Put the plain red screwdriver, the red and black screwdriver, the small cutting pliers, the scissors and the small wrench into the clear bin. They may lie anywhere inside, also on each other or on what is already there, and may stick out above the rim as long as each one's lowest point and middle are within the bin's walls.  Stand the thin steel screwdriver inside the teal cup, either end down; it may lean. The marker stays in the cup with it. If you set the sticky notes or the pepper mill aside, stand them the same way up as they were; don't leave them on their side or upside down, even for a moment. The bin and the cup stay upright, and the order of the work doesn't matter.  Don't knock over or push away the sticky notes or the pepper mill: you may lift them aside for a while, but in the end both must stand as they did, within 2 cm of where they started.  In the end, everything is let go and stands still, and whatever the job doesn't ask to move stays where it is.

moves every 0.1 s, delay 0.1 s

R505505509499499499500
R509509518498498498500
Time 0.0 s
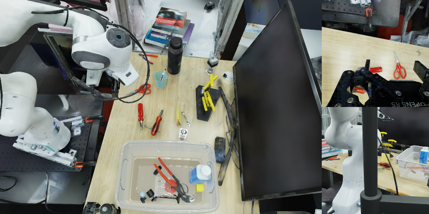C560 R445686385475595518497481598088e352579349

R518517533497497495500
R525522544496496493500
R532529557494495491500
R537533565493495490500
R538542566492494489460
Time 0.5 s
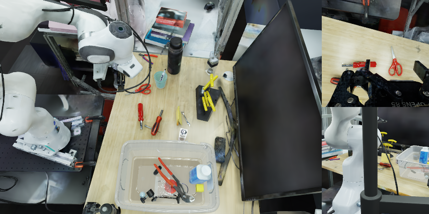C560 R450693398482598512490486598088e359578352

R538549565492494489460
R533558556493495489460
R528563548494495490468
R521564536496497493477
R515562527498499496486
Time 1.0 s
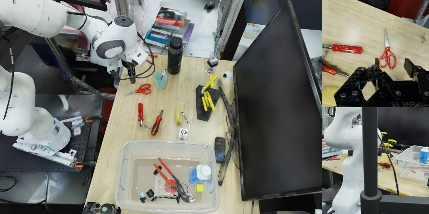C560 R459712417497600501480498598051e379580361

R510556517
R506550511
R504541507
R504535504
R504526502
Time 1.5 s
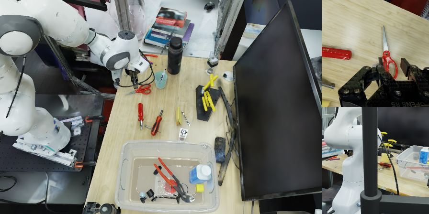C560 R460732422498600500479499598042e396586366

R504520501
R505511502
R506505502
R506501502
R506500502
